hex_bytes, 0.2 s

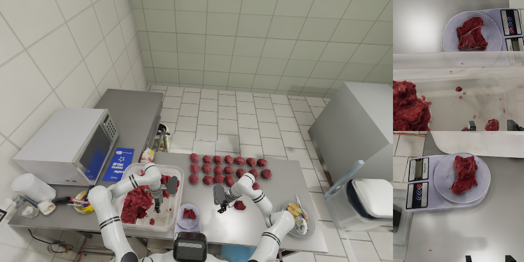R 153 1079 367, -26 97 1, 1 0 100, 52. L -183 1054 354, -1 99 -11, -11 -11 -99, 50. Camera 1200, 1 76 65, 100 -2 0

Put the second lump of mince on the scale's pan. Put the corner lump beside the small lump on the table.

9157BA8368008008003856DF80E8648297FB80B3D2
